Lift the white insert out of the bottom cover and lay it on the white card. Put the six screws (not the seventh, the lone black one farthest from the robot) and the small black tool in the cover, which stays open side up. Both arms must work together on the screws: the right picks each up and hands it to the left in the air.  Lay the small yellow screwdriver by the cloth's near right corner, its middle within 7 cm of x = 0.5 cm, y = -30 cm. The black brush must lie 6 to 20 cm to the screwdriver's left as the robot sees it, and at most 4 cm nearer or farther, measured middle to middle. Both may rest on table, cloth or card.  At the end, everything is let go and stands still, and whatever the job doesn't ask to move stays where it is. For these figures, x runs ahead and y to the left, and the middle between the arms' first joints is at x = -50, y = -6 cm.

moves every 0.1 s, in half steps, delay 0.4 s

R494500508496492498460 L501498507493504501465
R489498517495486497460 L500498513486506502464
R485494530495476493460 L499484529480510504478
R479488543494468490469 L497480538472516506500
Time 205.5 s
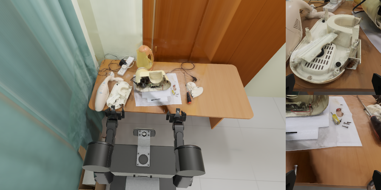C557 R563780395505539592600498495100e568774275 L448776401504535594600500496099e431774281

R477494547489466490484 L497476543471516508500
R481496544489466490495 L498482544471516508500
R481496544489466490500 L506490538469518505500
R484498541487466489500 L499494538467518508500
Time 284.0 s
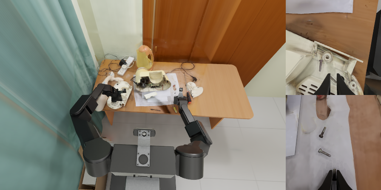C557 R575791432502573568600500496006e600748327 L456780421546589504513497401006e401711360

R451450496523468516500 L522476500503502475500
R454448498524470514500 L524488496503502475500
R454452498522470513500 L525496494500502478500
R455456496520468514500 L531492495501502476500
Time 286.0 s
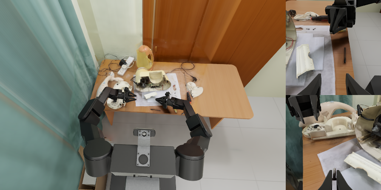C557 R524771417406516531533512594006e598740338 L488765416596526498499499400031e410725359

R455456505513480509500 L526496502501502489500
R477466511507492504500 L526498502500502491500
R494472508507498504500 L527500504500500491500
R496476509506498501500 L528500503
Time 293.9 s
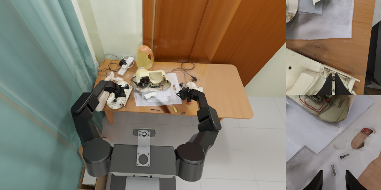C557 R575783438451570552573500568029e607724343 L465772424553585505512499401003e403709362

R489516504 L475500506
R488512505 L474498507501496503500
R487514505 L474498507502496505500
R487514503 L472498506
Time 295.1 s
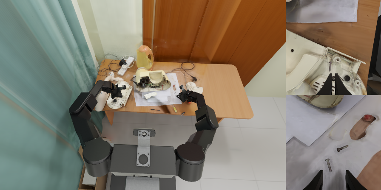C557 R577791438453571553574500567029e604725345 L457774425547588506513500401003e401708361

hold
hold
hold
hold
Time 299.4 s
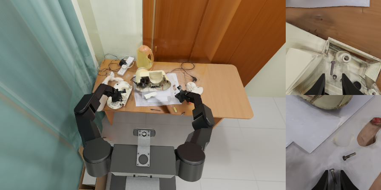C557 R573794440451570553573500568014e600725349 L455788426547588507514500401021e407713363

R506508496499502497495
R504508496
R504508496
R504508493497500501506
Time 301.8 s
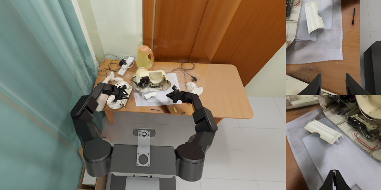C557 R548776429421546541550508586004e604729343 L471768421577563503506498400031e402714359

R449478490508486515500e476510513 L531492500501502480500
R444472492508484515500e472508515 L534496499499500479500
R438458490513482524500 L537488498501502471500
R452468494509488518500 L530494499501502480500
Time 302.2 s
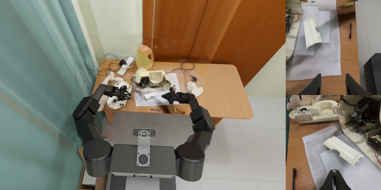C557 R537773425411533532536508593004e601730345 L477767419586550502504498400031e404718359

R447468490509484518500 L534494499501502480500
R439466483512478521500 L536488500502502474500
R444468492508484515500 L531492500499500479500
R441460493511484514500 L535496497500502482500
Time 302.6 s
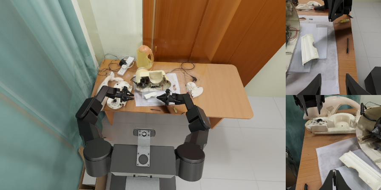C557 R527771421405521523525507597004e595732347 L483766418593537500501498400031e407721359

R441456489514482520500 L537490498502502474500e525504512
R444462490511482514500 L531492500501500480500e523500512
R462470499505490507500 L542504492501504485500
R493476510 L546494496503504477500
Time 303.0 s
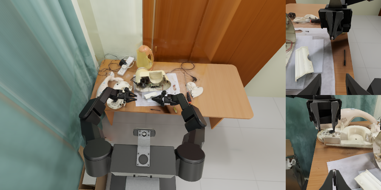C557 R517769416401509512513505599004e590732351 L489765416597523498498498400031e411724360

R505480512 L543500494499504484500
R504480511 L540504495498502495500
R504478511 L529502501499500497500
R504478511 L529500501
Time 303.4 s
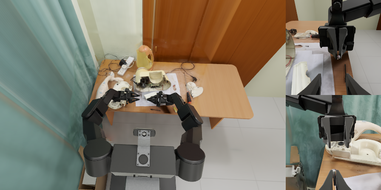C557 R508766413400501504504502600004e585732354 L495763416600506497497500400031e414725361

R505482509 L527498500500500496500
R504488506 L522496500
R504494502e504488504 L520498501
R502496501e504488504 L521496502
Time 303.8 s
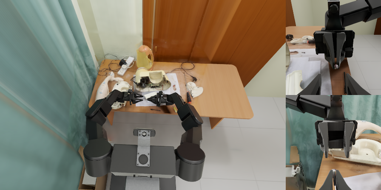C557 R509766414400501504504501600004e585732354 L501764415600502495495500400031e419727363

L524494501
L523494503
L519494503
L512492504
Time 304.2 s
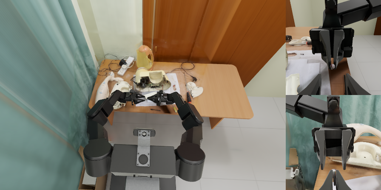C557 R509764415400500504504501600004e585730354 L505765414600502495495501400031e422728363

L507492504
L504490504
L504490504
L504490506
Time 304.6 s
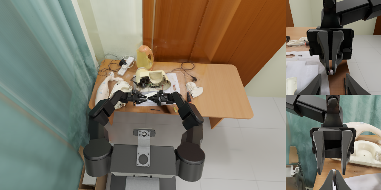C557 R509764415400501504504500600004e586729355 L508765414600502494494500400031e423728364

L504494504
L504496504
L503496504
hold
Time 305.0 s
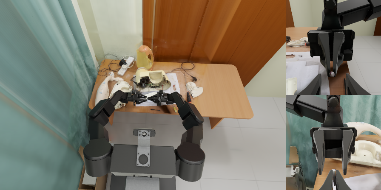C557 R509764415400501504504501600004e586729355 L508765414600502495495500400031e423728364

hold
hold
L500498500500500500495
L500498500500500500495
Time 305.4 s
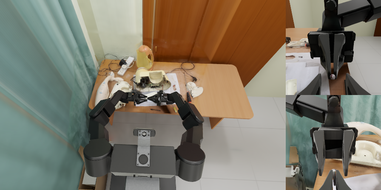C557 R509764415400501504504501600004e586729355 L508764414600501495495500400031e424728364

L500498500501500498490
L500498500500500500490
L501502498499500502490
L500498500500500500491
L500498500501502498493
L499500497500502500495
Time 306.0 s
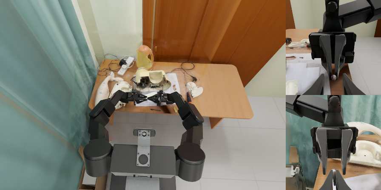C557 R509764415400501504504501600004e586729355 L508764415600500495495500400020e424728364

L500506500500500504495
L500504500501500503495
hold
hold
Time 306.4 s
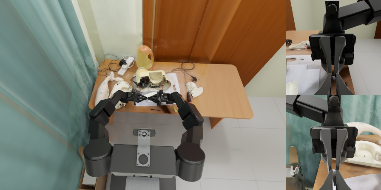C557 R509764415400501504504500600004e586729355 L508763415600499495495500400005e424728364

L498500499500500500505
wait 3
R500498500502500501526
R500498500502500501526
R500502500500500500517
R502504501
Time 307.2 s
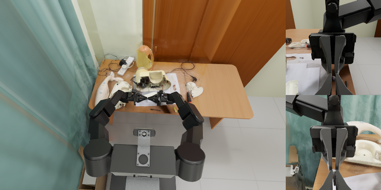C557 R509764415400502504504500600004e586729355 L508764415600500495495500400005e424728364

R502504501
hold
hold
R522502500 L479500501
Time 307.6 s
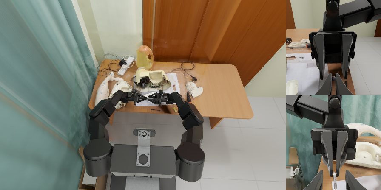C557 R509763415400500504504500600029e586729355 L508764415600500495495500400005e424728364

R543502499 L459500502
R564510509495514493500 L430508506500498513500
R573514520490526488500 L413510513498494526500
R554506513492520498500 L433496514500496518500
R533522501488520496500 L454488513504496520500
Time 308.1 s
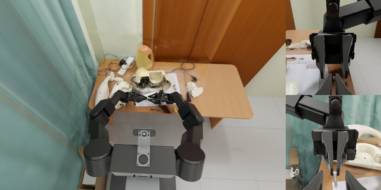C557 R511763414400498504504500600029e587729354 L508763414600499495495500400005e423728363

R526522511486528493500 L463490513502496528500
R534518508487530496500 L456486512502496528500
R542522510486532493500 L444490519502494532500
R533516510486532493500 L449488517504494533500
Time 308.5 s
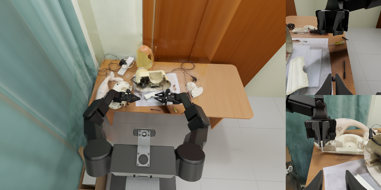C557 R523764419402505518519505598029e595730349 L494768416599515498498497400005e415726361

R526510506486530493500 L454486515504494533500
R523512503486528493500 L454490511502496532500
R525510503487528494500 L454498508501496534500
R525512503487530494500 L453498510501496534500
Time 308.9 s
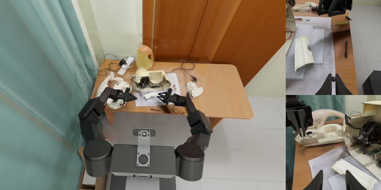C557 R530767424410514541542513590029e600737340 L486769417592538500502496400005e409722360

R525510503487530494500 L454498508501498534500
R521510502487528494500 L454496511501496534500
R522508506487528494500 L453498510501496534500
R523508507487530496500 L452500507501496534500
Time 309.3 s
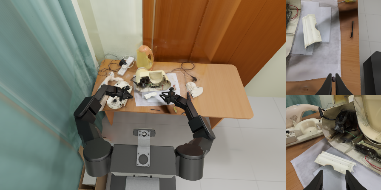C557 R537769429423525559564518575029e603741332 L478769420580559503507497400005e404717360

R519510507487530496500 L449500508501494534500
R513512504487526496500 L440506508500496527500
R503510504488522496500 L431512508500498518500
R495508502492516498500 L436516508500496513500
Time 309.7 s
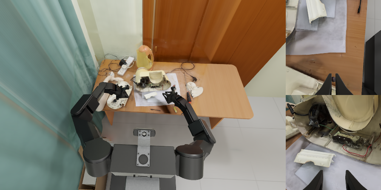C557 R545771433442536573581519556029e604744328 L469771422563578505511498401005e402711360

R501512503490520497500 L452512507498494508500
R510518507487528496500 L475502506
R511516510487528496500 L488498505
R508516511487528496500 L490496506
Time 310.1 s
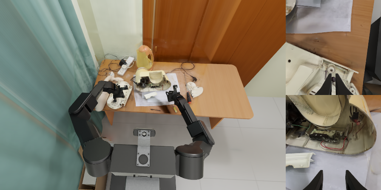C557 R551772436460545580592519536029e602746327 L460773423549587506512500401005e401708361

R513512515486530493500e459514520 L493496505
R513508520487530494500 L491498505
R514500527488530496500 L494498504
R525506526486532493500 L495500502
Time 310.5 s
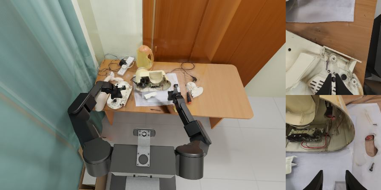C557 R557776438480554582598516513029e598748328 L457774423547588506513500401005e400708360

R528512525486532493500 L495500502
R519518525485530495500 L496500500
R516532521484528492500 L496500500
R516536521486524493500
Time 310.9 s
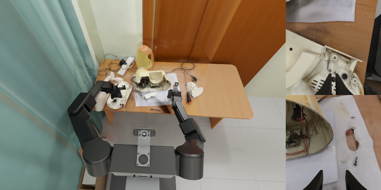C557 R563777441503562578599510489029e591750333 L456773423547588506513500401005e400707360

R511536514487518496500
R502536505493508496500
R495530502
R490532497
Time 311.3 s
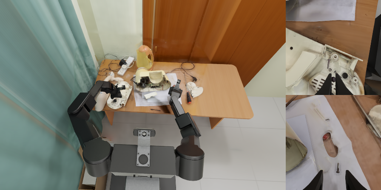C557 R571780446523568570594504466029e585747341 L456773423547588506514500401005e400707360

R488530496496500500500
R486530497
R487528498
R490526497
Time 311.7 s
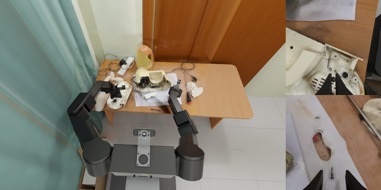C557 R573784447529569566592500460029e581746344 L456773423547588506514500401005e400707360

R490524497
R490520497
R487514496
R488510496
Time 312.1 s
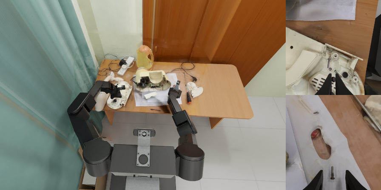C557 R573788447530570565592499460029e580746345 L456774423547588506514500401005e400707360

R488508496
R488510496
R488508496
R489506499
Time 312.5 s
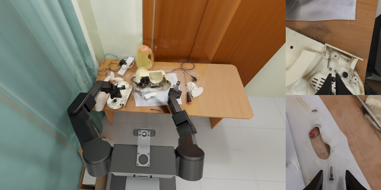C557 R573789447530570565591499460029e579746345 L456774423547588506514500401005e400707360

R494504499
R498504499
hold
hold
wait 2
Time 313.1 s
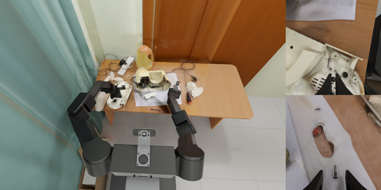C557 R572790448529570565592500460029e578746345 L456774423547588506514500401005e400707360

R500504500 L500514500
R503510499500496500500 L502526501
R503514499 L504542497
R509516495 L507550495
R510520494 L516554490
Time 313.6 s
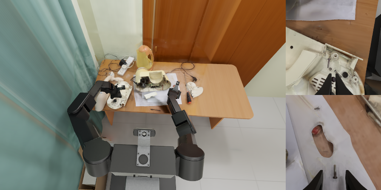C557 R572790448529570565592500460029e578746345 L455774424547588507514500401005e400707360

R507516495 L524538492
R503512495 L523530494
R500508496 L517530493
R500506496 L516532490
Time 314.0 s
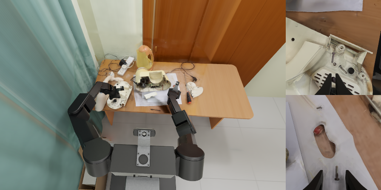C557 R572791448527570566592500462029e578746345 L452779425546588509515502401005e400708360

R500506496 L519532489
R500506496 L521532490
R500506496 L522530491
R500506496 L521530490
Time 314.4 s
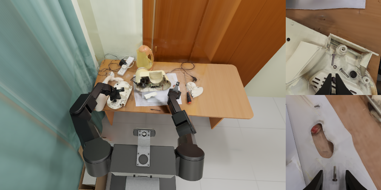C557 R572792448528570566592500461029e578746345 L453782425546588509515502401005e402710361

R501504498 L521524490
L520520492
L520516492
L520516492
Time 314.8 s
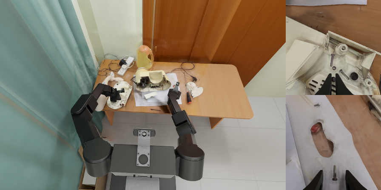C557 R572793448528570565592500461029e578746345 L453786425546588508515502401005e403711361

L520514492
L520514492
L517510493
L507506495
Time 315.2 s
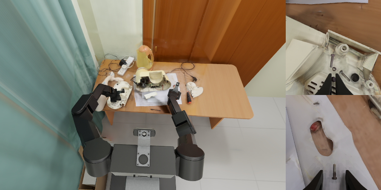C557 R572793447528571565592500461029e578747345 L453787425546588508515502401005e404712361

hold
hold
hold
R498498499 L500500500500500500506
